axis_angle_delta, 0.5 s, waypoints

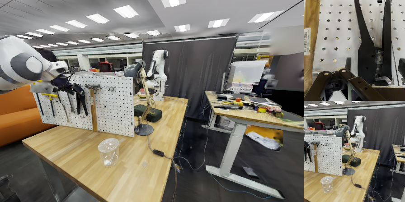R 546 292 290, 64 19 -74, -29 96 0, 75. Camera 244 -421 451, 83 46 -30, 49 -87 2

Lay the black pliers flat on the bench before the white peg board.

position: 0.9 0.2 -0.3; rotation: -0.51 -0.64 -0.58 0.1; gripper: 3.5
